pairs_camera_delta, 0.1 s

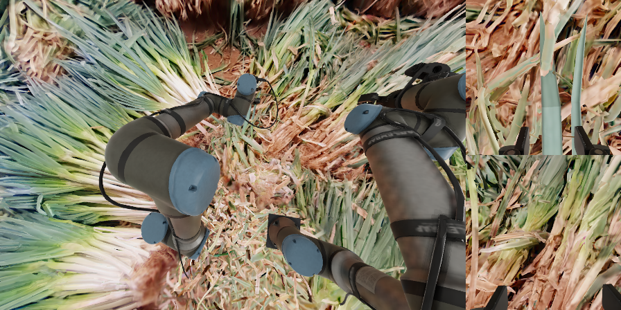R 565 -201 534, 25 -24 94, 92 37 -15, 87. L 94 -321 796, 14 -18 97, 98 17 -11, 46. Camera 947, -7 -21 -98

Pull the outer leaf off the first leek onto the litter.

done
